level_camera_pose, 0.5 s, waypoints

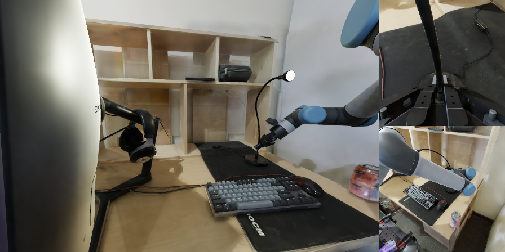R 397 234 682, -68 71 18, 26 0 97, 7. Camera 339, 0 16 99, 100 0 0
R599558420432571518526500597007

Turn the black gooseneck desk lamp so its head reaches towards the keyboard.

R599559421431571513518500598000
